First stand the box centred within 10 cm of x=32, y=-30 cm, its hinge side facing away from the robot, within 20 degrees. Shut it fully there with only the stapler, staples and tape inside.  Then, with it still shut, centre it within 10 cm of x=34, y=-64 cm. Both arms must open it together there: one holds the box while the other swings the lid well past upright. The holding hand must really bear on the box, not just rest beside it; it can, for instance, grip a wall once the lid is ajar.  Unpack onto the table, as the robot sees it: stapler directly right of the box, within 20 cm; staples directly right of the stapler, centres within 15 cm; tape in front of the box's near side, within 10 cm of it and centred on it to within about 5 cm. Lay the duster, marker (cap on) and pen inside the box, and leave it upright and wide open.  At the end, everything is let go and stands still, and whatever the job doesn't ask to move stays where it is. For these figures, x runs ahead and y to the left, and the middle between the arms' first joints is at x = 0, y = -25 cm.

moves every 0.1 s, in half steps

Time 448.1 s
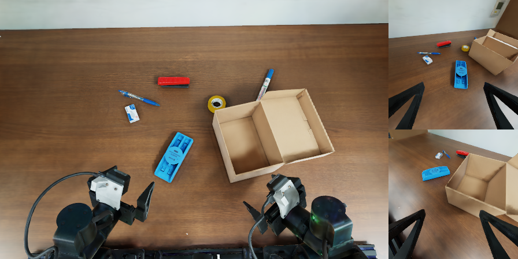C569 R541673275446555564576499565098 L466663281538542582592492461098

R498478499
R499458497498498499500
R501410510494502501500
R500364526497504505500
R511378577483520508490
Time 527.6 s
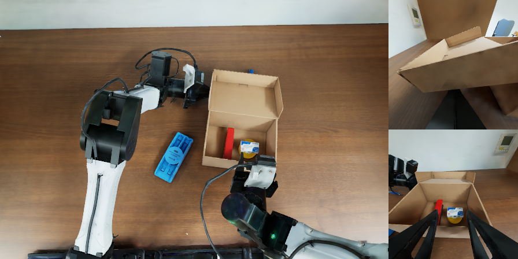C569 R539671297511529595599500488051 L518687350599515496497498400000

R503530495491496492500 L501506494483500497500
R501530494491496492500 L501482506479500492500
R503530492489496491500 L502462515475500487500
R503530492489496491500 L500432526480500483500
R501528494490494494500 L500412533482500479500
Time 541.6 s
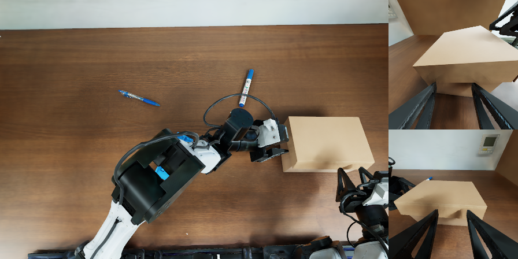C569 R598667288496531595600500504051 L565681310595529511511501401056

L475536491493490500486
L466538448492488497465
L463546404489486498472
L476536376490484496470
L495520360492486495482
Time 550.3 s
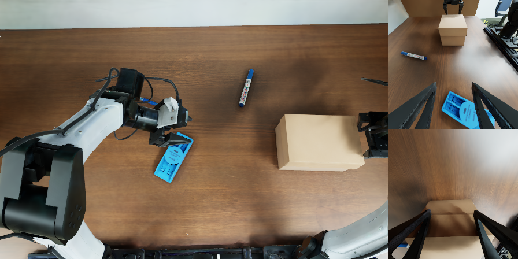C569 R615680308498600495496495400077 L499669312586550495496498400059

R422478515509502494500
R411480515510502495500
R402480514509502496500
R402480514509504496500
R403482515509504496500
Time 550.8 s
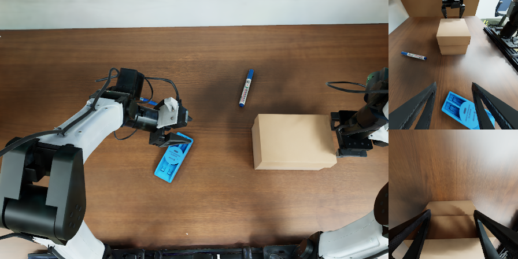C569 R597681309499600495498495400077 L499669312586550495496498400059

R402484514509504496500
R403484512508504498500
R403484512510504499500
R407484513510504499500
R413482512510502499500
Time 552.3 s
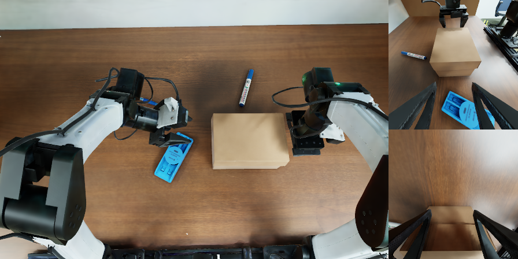C569 R573683310501600497505497400074 L499669313586551496496498400059

R565464494541436488494 L513558487491494511500
R546458486550422489500 L517578480489494514500
R531456477553414483495 L522590472484496514500
R522460476553412479500 L522600472483496515500
R518462476554414475500 L519598469482496514500
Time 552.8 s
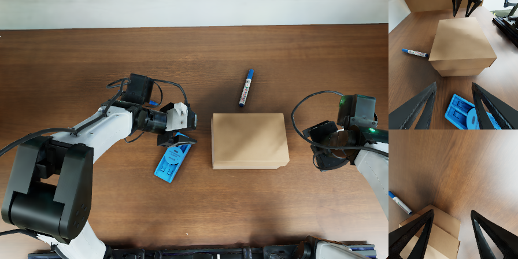C569 R583678305503595531543527414067 L503677314584555501499503400059

R516464475554414470500 L514590466480496513500
R512464477556416464494 L509570475483498508500
R509462478557416458494 L505560484489500503500
R505460480558418452494 L502552485489502503500
R504458482561422448500 L501546479487502501500
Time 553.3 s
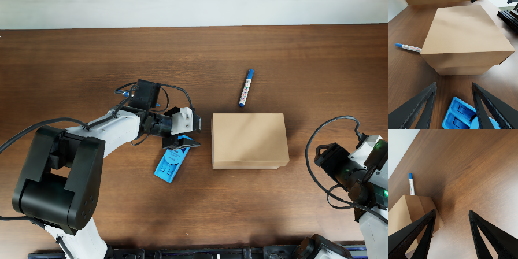C569 R589674298502576564579538452059 L505682315582557502500503400059

R502458482562424442500 L500540477487502501500
R497456482562428438500 L499536478487502501500
R498456480563434433494 L500536477489502503500
R499454478562440430494 L502536478489502503500
R501464479553452438495 L501532479490502501500
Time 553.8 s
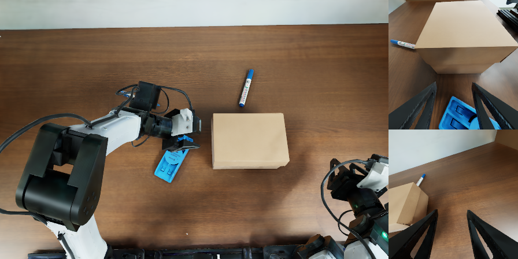C569 R596670292504548588598517487052 L504685313582557500500500400059

R499474483544460448500 L501522484493502500500
R497480489532472464500 L502510489
R494488494520482479500 L503502495
R491486499513488487500 L502500497
R492486502509490489500
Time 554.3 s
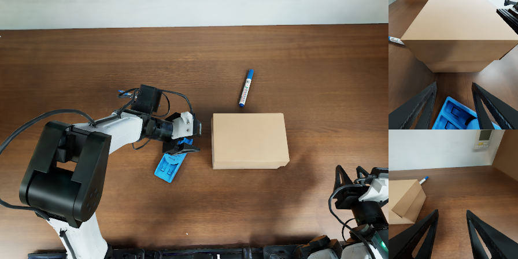C569 R598669289502534594600504497050 L505687312582557498499497400059

R493486503508492491500
R493488503505494492500
R494490501505494492500
R496490502504494493500
R496492502504496493500
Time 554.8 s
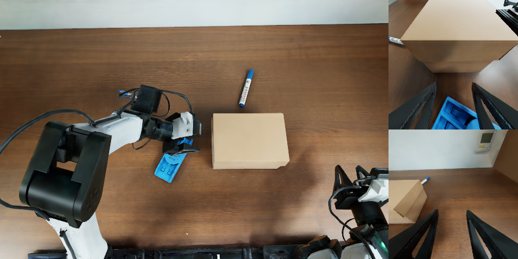C569 R597668289500532595600502499050 L505687312582557498499497400059

R499492502503496495500
R499494502
hold
R502496501
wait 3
R502496501
hold
hold
L507502500499496502500
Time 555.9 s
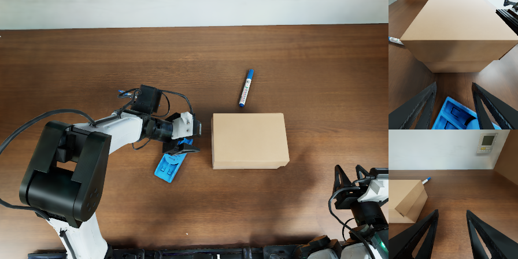C569 R597668289499531595600500500050 L505687312582557498499498400059

L512504500496494502500
L526510495493492503500
L538514493492490505500
L543518491490490505500
L543520491489490507500
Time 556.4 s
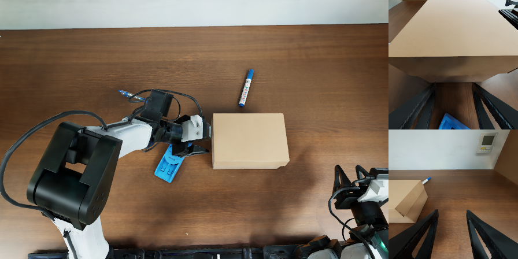C569 R596668289499531595600501500050 L512689311583556500500499400059

L546510505492488505500
R503498499 L552500516495486504500
L568496516495486504500
L580494519495486504500
L594490523496486502500
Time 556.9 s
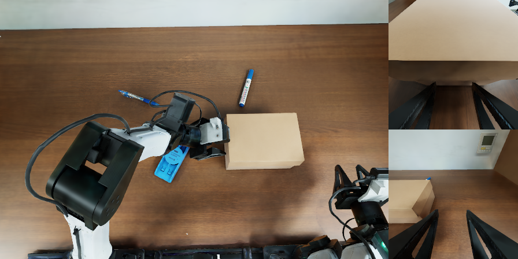C569 R597668289499531595600501500050 L525690310582557501503498400059

L601486527499484502500
L603486527500484500500
L603486527500484500500
L603486527500486500500
L605484528502486501500
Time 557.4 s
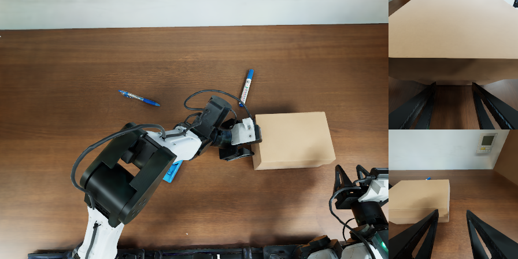C569 R597668289500531595600501500050 L543691310582558503505497400059

L599484526503486499500
L589484523503488499500
L573484522501488498500
L563482520503490499500
L548482518503492499500
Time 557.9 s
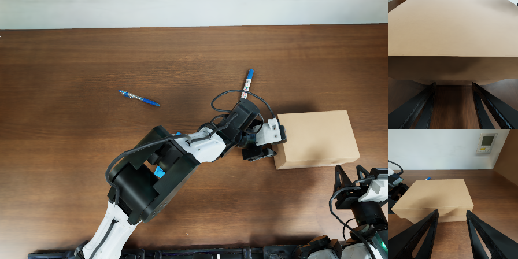C569 R597668289500531595600500500050 L559692311581558504507497400059

L539482517503494499500
L503474518503494495486
L471466520504492493486
L469462481503484483465
L474450444503476473472
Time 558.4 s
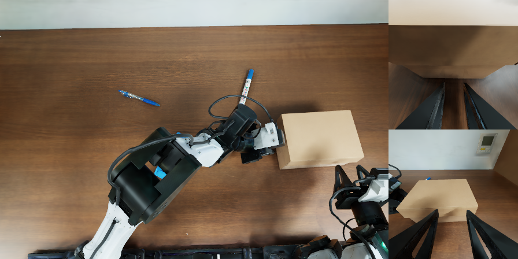C569 R597668289500531595600500500050 L558693308584554508510499400025

L493434413503472464469
L508436392501472461481
L530472396497474460500
L542506413494474461500
L565528468492478467500
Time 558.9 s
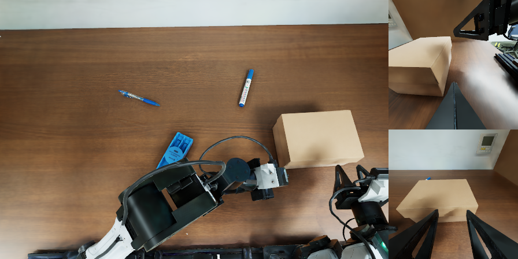C569 R597668289500531595600500500050 L564684283596521516516503401000

L573552508491482476500
L557528538495484485500
L534502547497486489500
L516490536499488494500
L509494527498490496500
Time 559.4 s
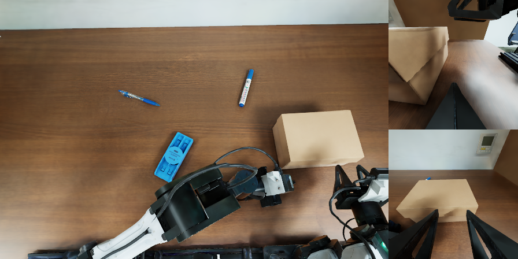C569 R597668289500531595600500500050 L571693283597517518518499402000

L507490526499490497500
L507490526499490497500
L507490526499490497500
L507490526499490497500
L505492522499492497500
L502496515499494497500
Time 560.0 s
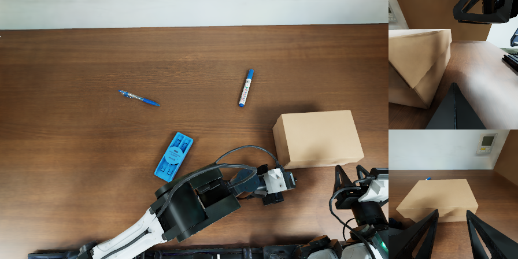C569 R597668289500531595600500500050 L572691285597516521521499402000

L501498510
L500500504
L501496503
hold
hold
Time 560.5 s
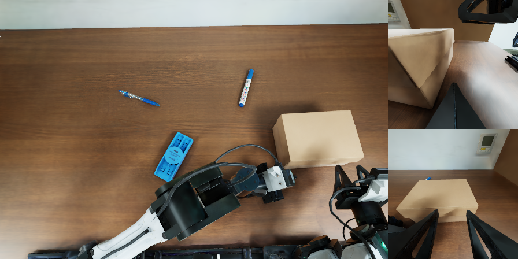C569 R597668289500531595600500500050 L572692287596516522523498403000

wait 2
L497484508504504498500
L496470518505508496500
L492470535507508497500
L492470542507508497500
L499472532507508497500
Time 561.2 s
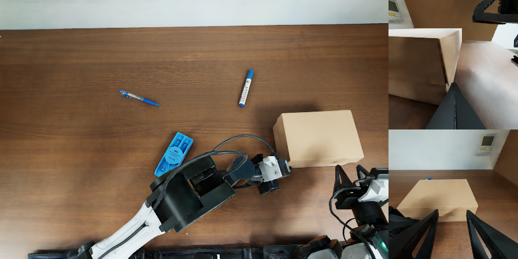C569 R597668289500531595600500500050 L570692294596516522523498403000

L503478518507506497500
L505470508507506497500
L505462503508504495500
L502456501507504497500
L502448501507502497500
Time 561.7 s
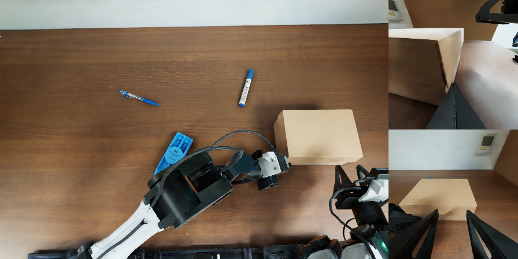C569 R597668289500531595600500500050 L569692295596517521522497402000

L499432502507502497500
L497420501507502497500
L496406500507502497500
L495398497507502497500
L498386496509504494500
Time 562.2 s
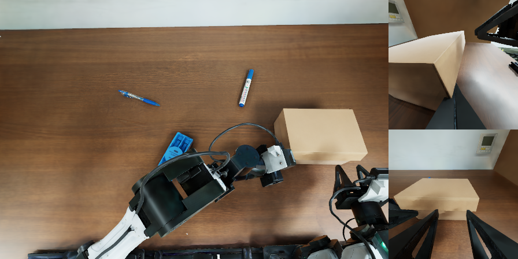C569 R597668289500531595600500500050 L570682296596519521522497402000

L499376497510504492500
L500378507511504490500
L504378517512504489500
L506412518508502491500
L508436514505500492500
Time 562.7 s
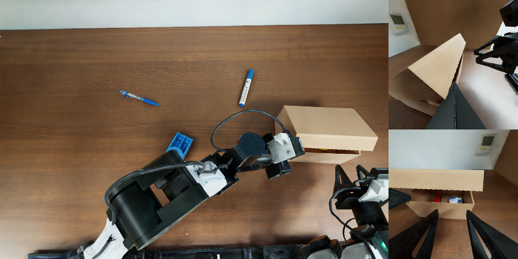C569 R597668289500531595600500500050 L570669299596519521522497402000

L505452503504502493500
L504456500504502493500
L503456499504502493500
L503456499504502493500
L503456499504502493500
L503456499504502493500
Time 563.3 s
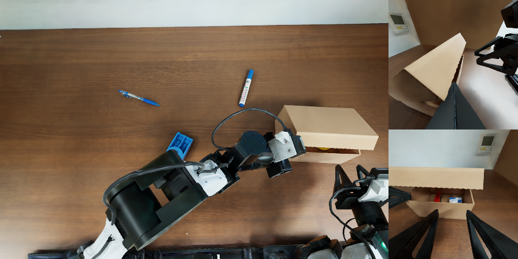C569 R597668289500531595600500500050 L571668300596519521522497403000

L503456499504502493500
L504462498504502493500
L504478498
L502496497
L499508497
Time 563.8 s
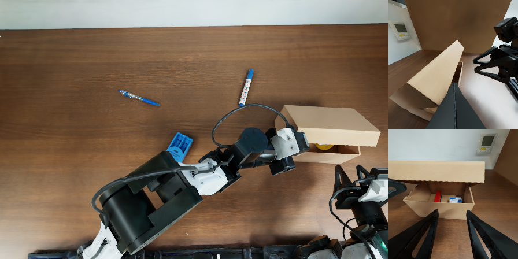C569 R597668289500531595600500500050 L571662300597515521521498402000

L499508497
L499508497
L499508497
L499508497
L499508497
L499508497
L499508497
L499508497
L499508497
L498508499
L498508499
L498508499
L498508499
L498508499
R514506516493516503500 L498508499
R525512532487530509500 L498508499
R517508567486534510500 L498508499
R509508588487534513500 L498508499
R497548562483526515500 L498508499
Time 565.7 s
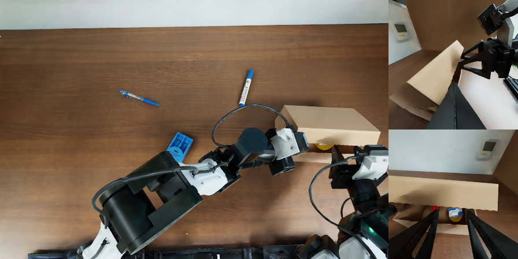C569 R595665302503532595600495499050 L571662300597515521521498402000

R497580527484520514500 L498506499
R503576499487514509500 L500506500
R493580481485506509500 L500504500
R493552481489504507500 L496502507499504502500
R492540483490502505500 L491502511500506504500
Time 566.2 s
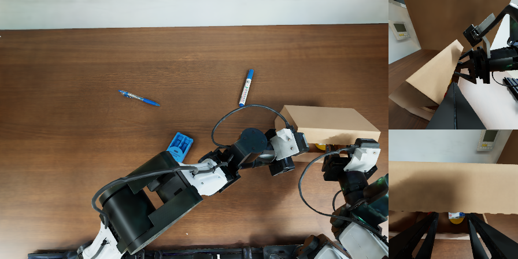C569 R595671306506534594600497495050 L571663300597516520520497402000

R488540481490504505500 L487482532499510506500
R488540481490504505500 L485458554501514506500
R488542481489504507500 L494414581507512497500
R491542480489504507500 L504380592514512490500
R491540480489504507500 L511382596515506488500
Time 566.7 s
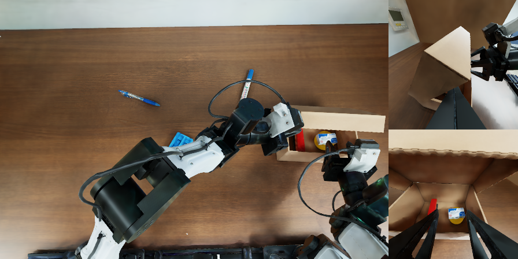C569 R595671306506533594600497495050 L568660312596524514517492402000

R492536483490502505500 L512396602516500489500
R492536483490502505500 L509426610513488491500
R489536484490502505500 L508460616509480496500
R489536484489502507500 L506490619504474500500
R489536484489502507500 L506504626503468499500
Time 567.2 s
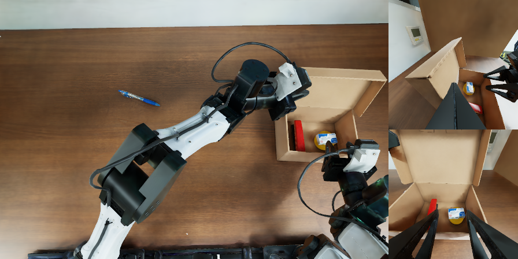C569 R595671306506533594600497495050 L570649332596519523524497403000

R492536483489502507500 L501524628503464499500
R492534483490502505500 L497542626502462501500
R491534485490502505500 L496556608502464501500
R489536484489502507500 L496560594500466500500
R489536484489502507500 L496548575501474498500
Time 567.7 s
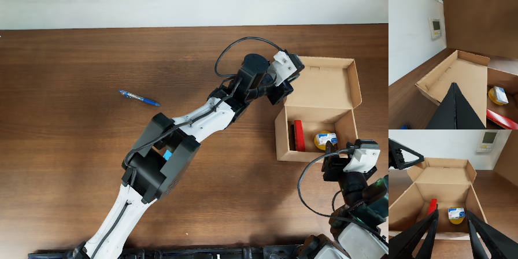C569 R595671306506533594600497495050 L571662351589521541542497409000

R492536483489502507500 L496534563503480499500
R492536483489502507500 L495514549504488498500
R491534485490502505500 L497506538504492498500
R489534484490502505500 L497502527504494498500
R489536484489502507500 L498500522
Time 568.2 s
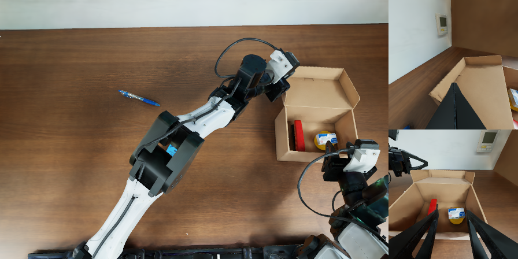C569 R595671306506533594600497495050 L571666357587520545547497412000

R492536483489502507500 L498498518
R492536483489502507500 L499498516
R489534484490502505500 L499498516
R491534485490502505500 L499498516
R489536484489502507500 L499498513
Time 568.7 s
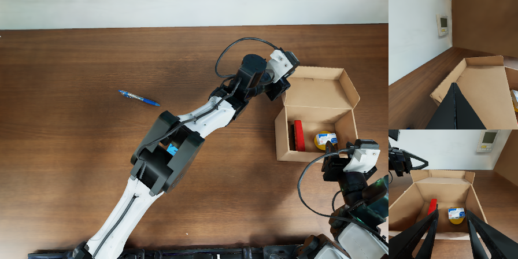C569 R595671306506533594600497495050 L571666358587519546547498412000

R492536483489502507500 L497496508
R492536483489502507500 L499496506
R489534484490502505500 L498496503
R491534485490502505500 L499496502
R492536483489502507500 L499496502
R492536483489502507500
R489536484489502507500 L499496502
R491534485490502505500
R491534485490502505500
R489536484489502507500
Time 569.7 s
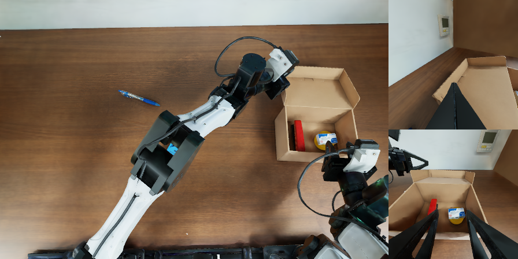C569 R595671306506533594600497495050 L571666359586519547548498412000

R489536484489502507500
R497490493491502504500 L492478490499502502500
R503446502493502503500 L484460481496504502500
R508410498498502496500 L479438477
R517378499508502486500 L478416472
R520394517504504482500 L464418471499504497500
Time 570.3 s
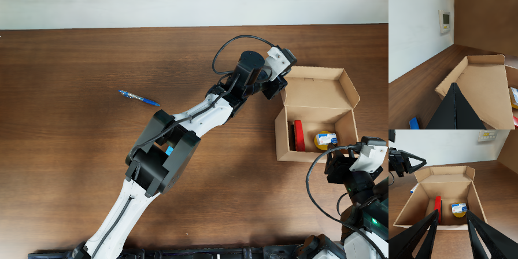C569 R594665303505543590600503493050 L568664357585524547549496413000

R517432529492508483500 L448434470493502500500
R492464547466506493500 L402460467480498509500
R475470560450506497500 L368474462471494513500
R467452576448502496500 L344468459470490514500
R464446584450502497500 L341458460472488515500
